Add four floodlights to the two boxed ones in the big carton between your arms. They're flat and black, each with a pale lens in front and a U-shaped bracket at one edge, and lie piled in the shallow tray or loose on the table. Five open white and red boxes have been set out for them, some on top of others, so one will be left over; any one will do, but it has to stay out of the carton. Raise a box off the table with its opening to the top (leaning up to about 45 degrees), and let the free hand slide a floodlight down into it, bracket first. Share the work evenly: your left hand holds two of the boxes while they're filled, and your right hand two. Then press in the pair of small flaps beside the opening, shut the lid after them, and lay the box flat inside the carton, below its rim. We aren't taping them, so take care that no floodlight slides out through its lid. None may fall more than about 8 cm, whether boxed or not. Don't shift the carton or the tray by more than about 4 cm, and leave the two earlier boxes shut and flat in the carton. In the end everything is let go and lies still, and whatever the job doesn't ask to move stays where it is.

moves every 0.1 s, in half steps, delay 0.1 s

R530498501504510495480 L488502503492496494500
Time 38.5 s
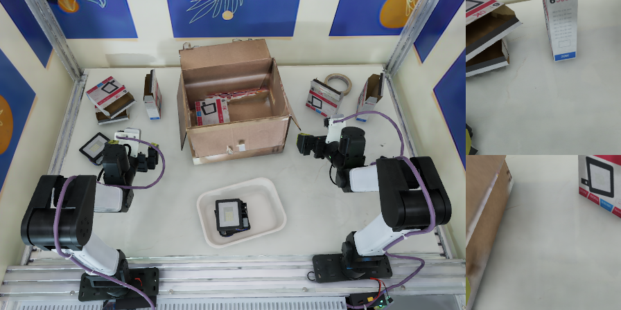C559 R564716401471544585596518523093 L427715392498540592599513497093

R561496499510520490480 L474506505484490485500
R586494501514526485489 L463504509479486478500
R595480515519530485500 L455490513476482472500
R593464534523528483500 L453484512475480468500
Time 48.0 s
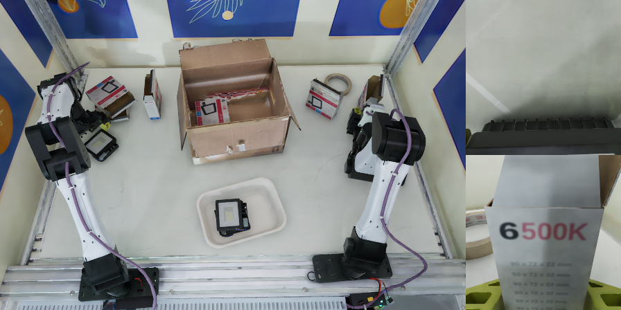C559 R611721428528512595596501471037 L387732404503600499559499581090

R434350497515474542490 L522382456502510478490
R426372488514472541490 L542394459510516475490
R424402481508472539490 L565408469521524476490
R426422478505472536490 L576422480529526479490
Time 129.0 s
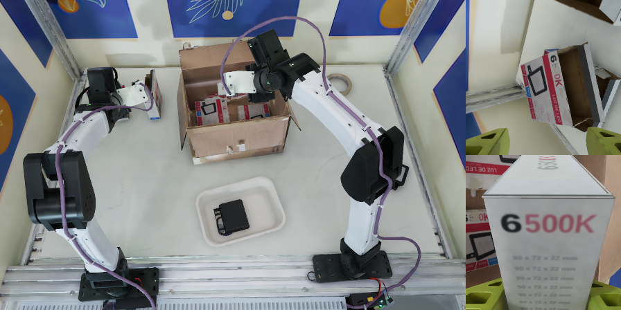C559 R513676413473577558489438578037 L414693420482561577531578445045

R548570568517528475490 L463510532511488496500
R547574570517528478490 L463506532512488494500
R542578570519526479490 L461504531514486495500
R541586568519524479490 L460506532514486495500
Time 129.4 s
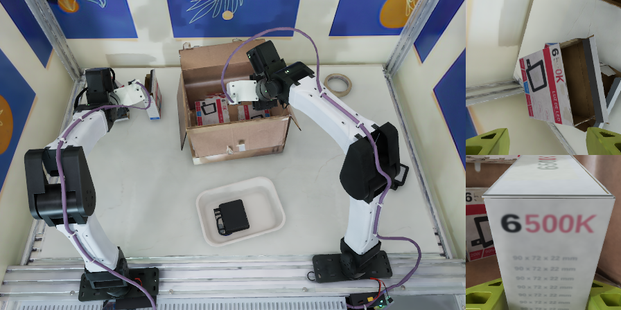C559 R518686414483580558488440579037 L411695422480561576534577447045

R535590565519522482490 L457510532514486495500
R530580566519520485490 L455512531514486495500
R524562564521520489490 L458510531514486495500
R522558560520518490490 L461508531514486495500
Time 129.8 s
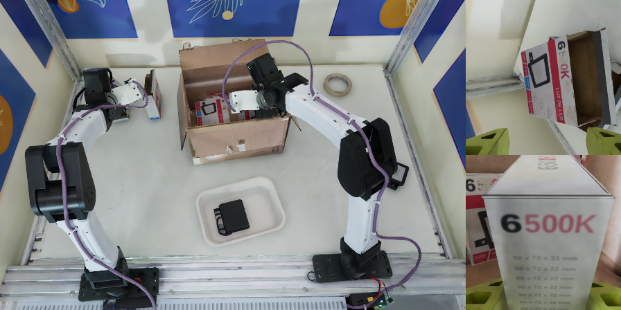C559 R520697416487581558487441580037 L407697423477561576538578450045

R524566554516518489490 L464506530512488497500
R524564547514516488490 L465506529512488497500
R525562540511516486490 L465506526511488496500
R521550534510516487490 L472508524511490496500
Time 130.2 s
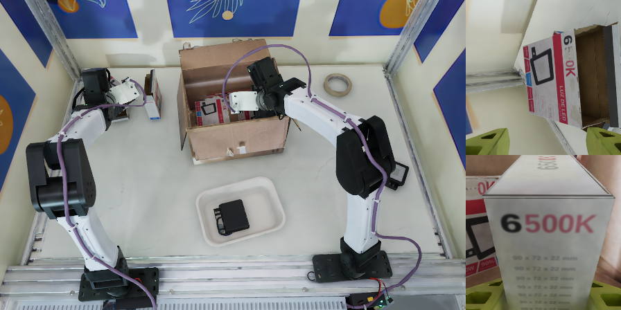C559 R520702419487579560489439578037 L405698425475560576541578452045

R516526538515516491490 L474506523511492496500
R513510538516516492490 L478508521510492497500
R509506537516516495490 L478508521508492496500
R509504537516516495490 L478508521508492496500
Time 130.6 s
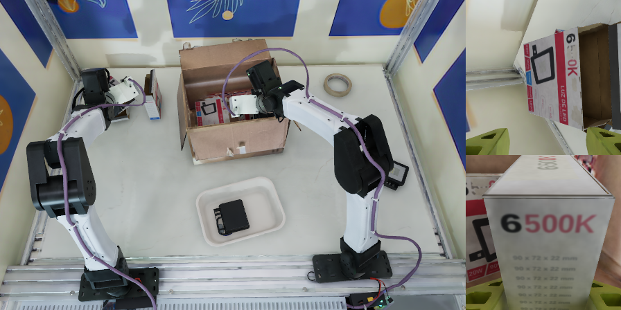C559 R521704419488580558488440579037 L404699426475560576543577453045

R511504539516516495490 L480506520508494496500
R512504540516516495490 L479506517507494498500
R512504540516516495490 L479508517507494498500
R512504540516516495490 L479508517508494499500
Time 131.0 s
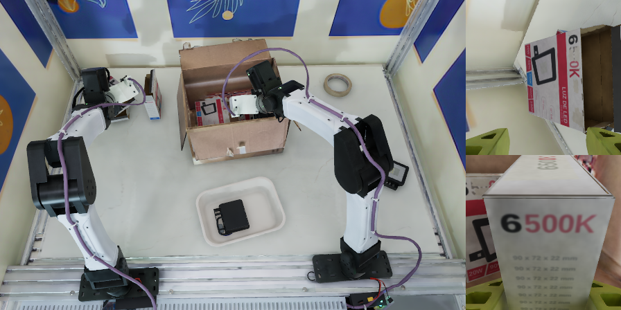C559 R521704419488580558488440579037 L404699426475560576543577454045

R511504539516516495490 L482506514506496499500
R512504537516516495490 L488500509506498499500
R513502533514514495490 L495496506
R512502524511512496490 L501494506
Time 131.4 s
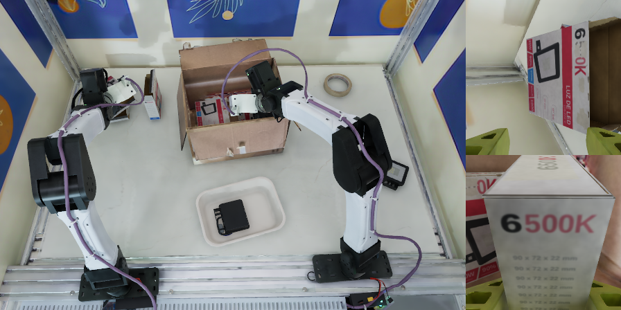C559 R521704421490578561490438578037 L402700428473558577545578456045

R509500515508508496490
R507500508505506496490
R506498502 L503504500
R503498500 L503504500
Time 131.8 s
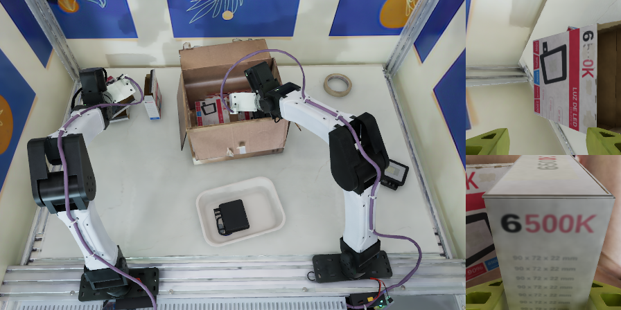C559 R522705424494576565492435576037 L401699428473557578545579458045

L503504500
hold
hold
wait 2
R498500499500498500520
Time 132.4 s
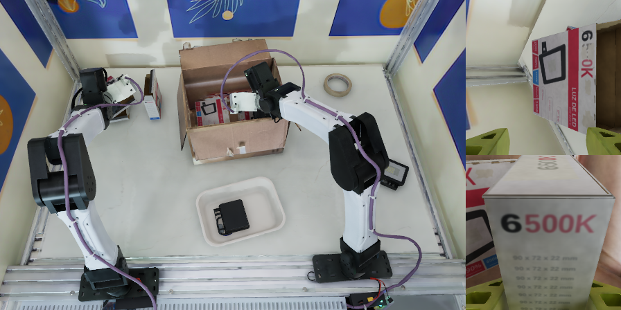C559 R522705424495576565492435575037 L401700428473557578545579458045

R497500498500500500520
R498508483484498498537
R500516464468498493524
R503516454451498488527
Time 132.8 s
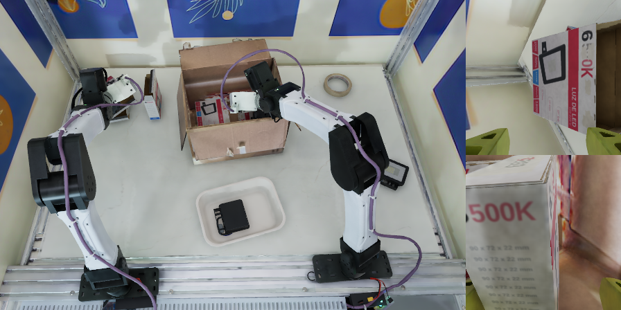C559 R522704424495576565493435576073 L401700428473557578545579458045

R506524444441498485515
R509530436434496484508
R514536430428496482500
R513534441441498487500
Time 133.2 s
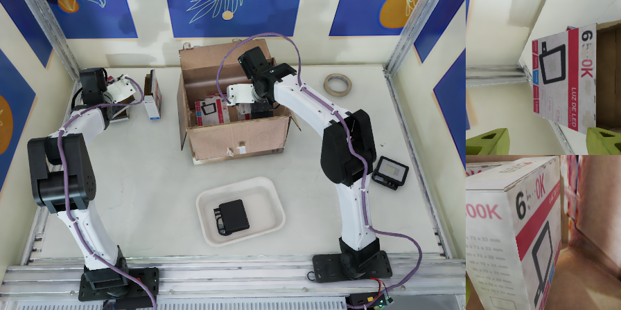C559 R521701423499585552491448585093 L401700428473557578545579458045

R510530452455498490500
R515516451465498493500
R515498461472498494500
R525492474480508497500
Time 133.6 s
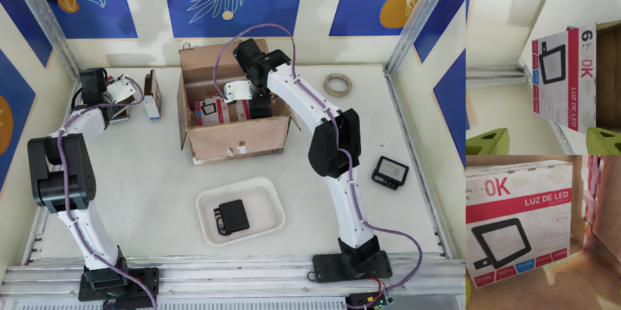C559 R520700422501591541489459591093 L401700428473557578545579458045

R534492489484518498500
R532486502495522506500
R525472514507524513500
R515456514517522521500
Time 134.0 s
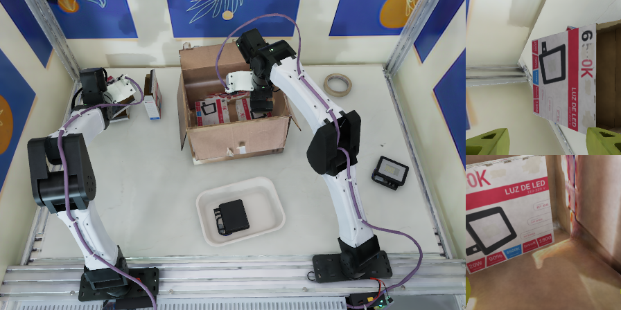C559 R521694424500590543497457590093 L401700428473557578545579458045

R508428516526524528500
R496394505534522534500 L516520515502502501500
R485370496538522539500 L530538533504502501500
R487392490530518533500 L527536534
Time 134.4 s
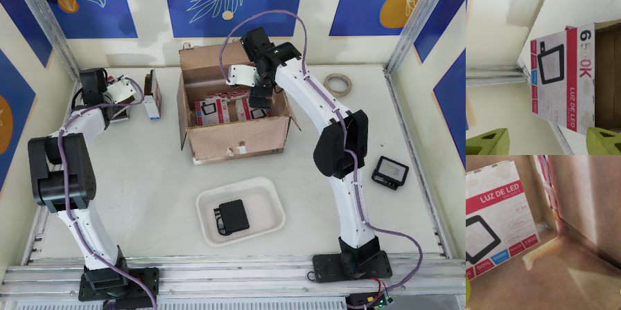C559 R521689426496585552513449585093 L401702429473558577545578457045

R487406475523520536500 L525538537506502502500
R480422457517522536500 L515528539509500502500
R480442428505526536500 L494516544512498501500
R480446411500528536500 L482512539509498502500
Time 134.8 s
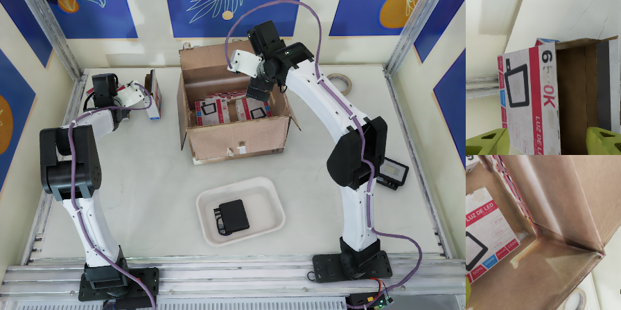C559 R520677424489577563531443576093 L405712433475560576544577453045

R487454409494526534500 L477504530509498502500
R492472405488526529500 L481496531509500502500
R496488404484524523500 L479496530509500502500
R499504393478524518500 L478500528508500503500
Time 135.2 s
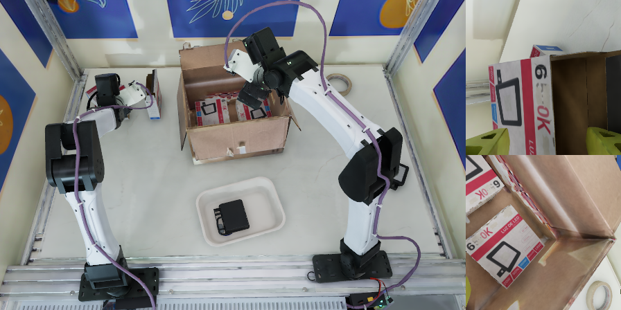C559 R516671412484575564549450571093 L404715437475560576544577454045

R505510405477518513500 L480502522506502502500
R506512404474518510500 L483504522506502502500
R509516401473518509500 L486504525506502502500
R506524388468518508500 L486504527506502502500
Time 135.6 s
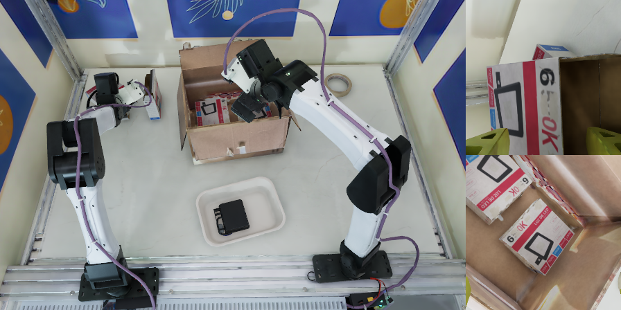C559 R513672401483579559560460570093 L402717440474559576544577455045

R507520399471514505500 L487502523506504502500
R512522400469514504500 L485492513508502506500
R515528395468516503500 L482486506510500510500
R515536383463518502500 L480480502512498514500
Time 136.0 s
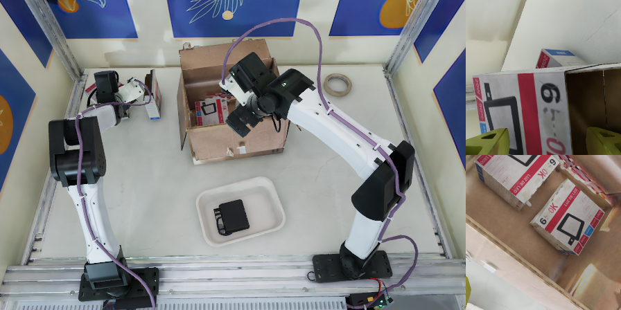C559 R512675389484584552567470568093 L401717443473558577544579456045

R515526400469514501500 L480484500510498513500
R513528401468516503500 L486478499514498518493
R516532398466518501500 L491472495520498523493
R514540384460520499500 L497462498525498527500
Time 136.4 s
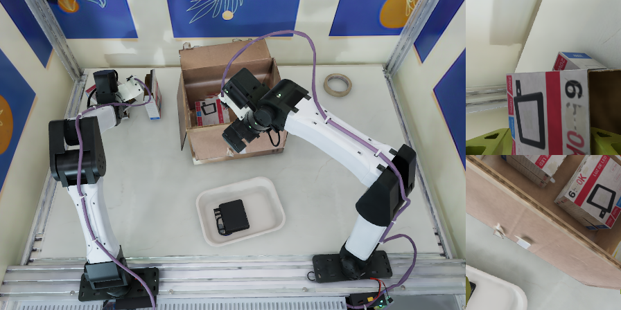C559 R510679378486588544573479565093 L400715444471553580540583460040

R515530400466514499500 L498460499523498523500
R514538404465516496500 L496460505524498521488
R514546407465518493500 L499470504521500522488
R511556397462520493500 L503486500517500521494
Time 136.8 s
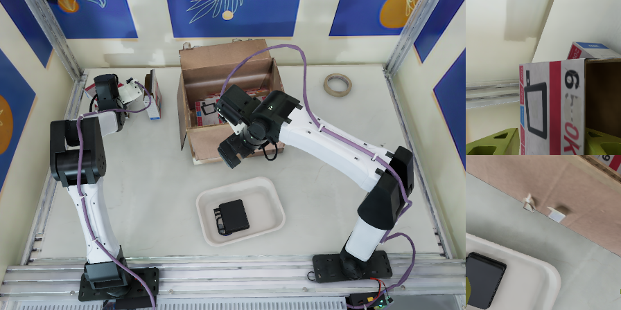C559 R508684367487593535579488561093 L398713444466544583532589467030

R513546411466516491500 L502496497512500517500
R508552418466518494500 L497494500511500511487
R500556419465520496500 L492490504509498507487
R492572413462520496500 L487484507509498505493
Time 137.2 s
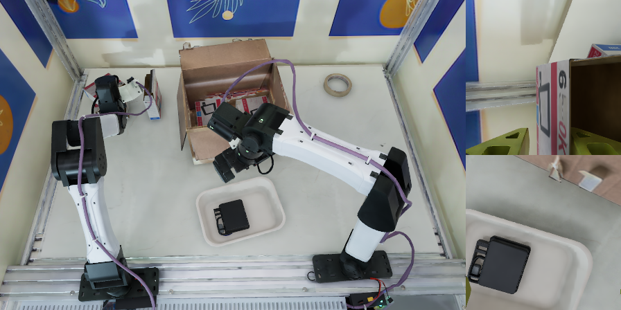C559 R507691357490596524585496553093 L398711445464536586527592473015

R489562423467516497500 L487484507508498503500
R487568429468518495500 L491486505508498503486
R487576429466520494500 L494488505505498504486
R488582427466520494500 L493492502505498504500
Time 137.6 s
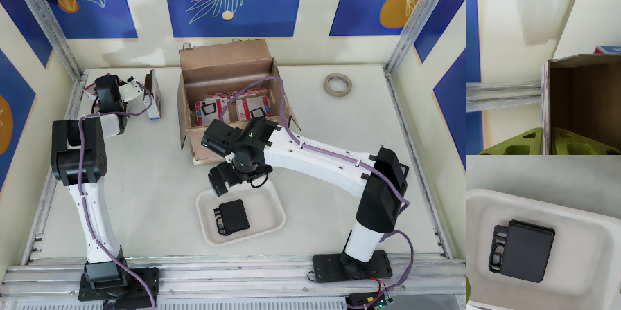C559 R503698349489598516589503546093 L398710446464535586526593474003

R493574431468516493500 L497506498
R497566445473512492500 L497504498
R502556456478510493500 L497502498
R508554461481508492500 L497498498
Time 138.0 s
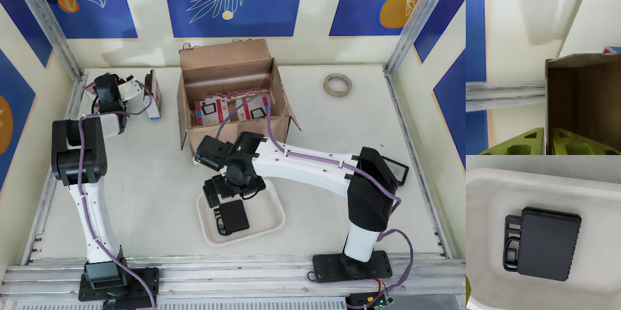C559 R500707343489599507592507538093 L397709446463534587526593475002

R512550461482504491500 L497498498
R513544464483502489500 L497498498
R514540465485500491500 L497496498
R516538467486500489500 L497496498
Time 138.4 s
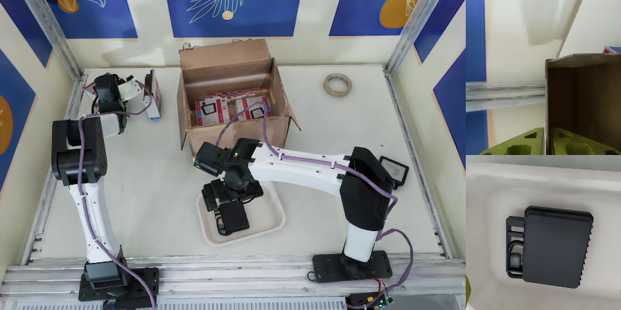C559 R499712342489599505594509534093 L397709446463534587526593475002

R520538465484500488500 L497494498
R517536465484500488500 L498494499
R519534466484500488500 L497494498
R521530466484498488500 L497494498
